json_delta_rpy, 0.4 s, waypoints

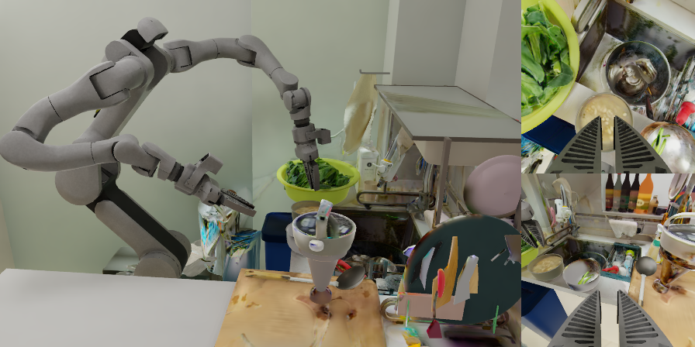R 357 -205 210, 82 22 -53, 26 -97 0, 29. L 555 152 154, 21 0 -98, 45 -89 10, 20. Camera 519 -1485 796, -10 93 -34, 99 10 0

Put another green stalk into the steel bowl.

{"right": {"position": {"x": 0.0, "y": 0.1, "z": 0.0}, "grip": 0.25}, "left": {"position": {"x": 41.2, "y": 134.3, "z": 10.0}, "rotation": {"roll": -4.1, "pitch": -1.3, "yaw": 19.3}, "grip": 0.18}}
